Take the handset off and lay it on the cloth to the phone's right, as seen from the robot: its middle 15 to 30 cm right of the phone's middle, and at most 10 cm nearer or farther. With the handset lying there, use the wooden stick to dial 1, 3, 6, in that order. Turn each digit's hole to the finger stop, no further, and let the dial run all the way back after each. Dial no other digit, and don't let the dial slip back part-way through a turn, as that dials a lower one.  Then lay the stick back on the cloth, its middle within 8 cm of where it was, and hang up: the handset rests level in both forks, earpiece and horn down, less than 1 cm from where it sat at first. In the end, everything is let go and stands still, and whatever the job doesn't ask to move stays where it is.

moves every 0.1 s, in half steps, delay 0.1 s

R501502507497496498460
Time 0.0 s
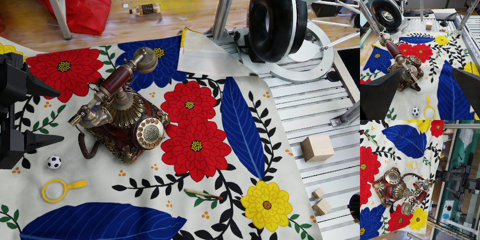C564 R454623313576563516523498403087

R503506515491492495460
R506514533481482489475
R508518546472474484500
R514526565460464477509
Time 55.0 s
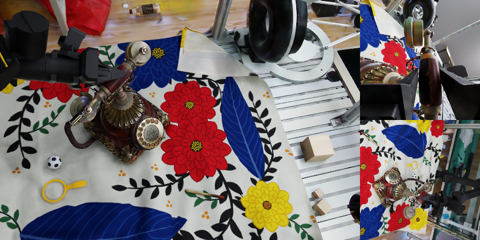C564 R476642347591539516542418461030

R500506500
hold
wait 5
R501502498500500500517
R500502500500500500517
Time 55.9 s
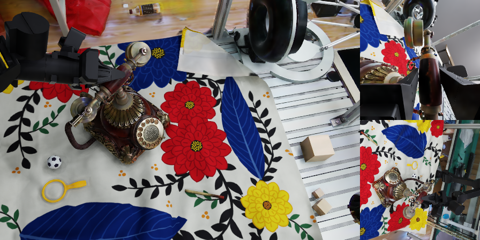C564 R476642347591538516541418461030

R500500500500500500516
hold
hold
hold
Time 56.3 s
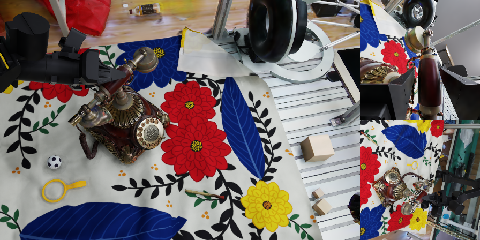C564 R476642347591538516541418461044

hold
hold
hold
hold
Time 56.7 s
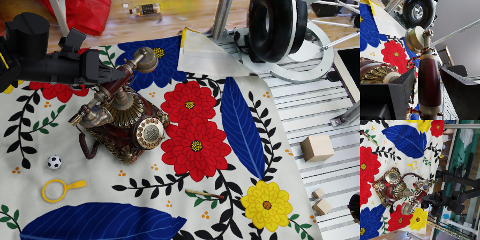C564 R476642347591538516541418461044

R489496499
R480492495
R458482493500496500500
R444474489500494500500
R441472490500492500500
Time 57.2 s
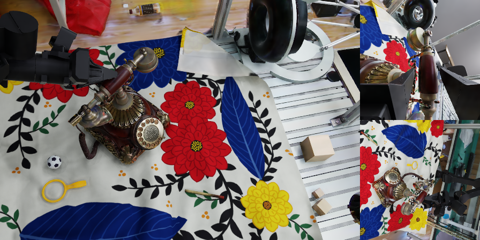C564 R470640346591538517542418461044

R444474489500494500500
R460484494
R475490495501496498500
R489496499
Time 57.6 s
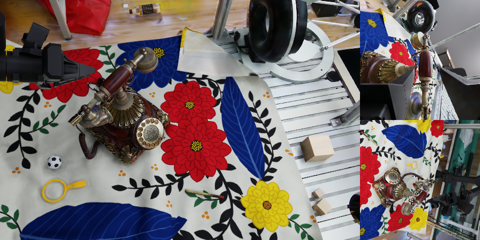C564 R461635344590538521543418462044

R497498498
hold
hold
hold
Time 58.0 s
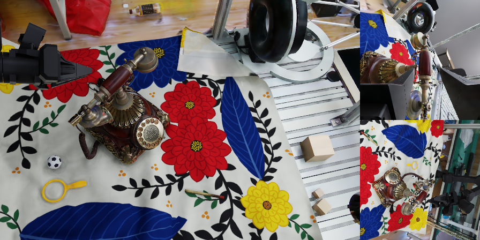C564 R460635344590537521543418462044

hold
hold
hold
hold
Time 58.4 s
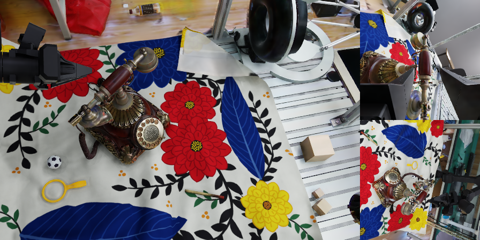C564 R460635344590537521543418462044

hold
hold
hold
hold
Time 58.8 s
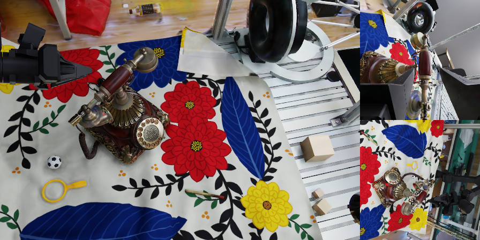C564 R460635344590537521543418462044

hold
hold
hold
hold
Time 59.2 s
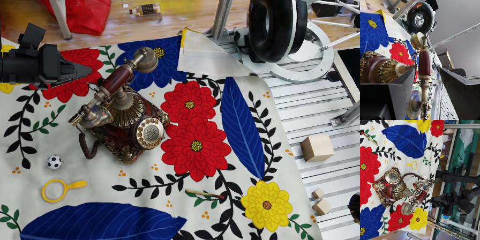C564 R460635344590537521543418462044

done
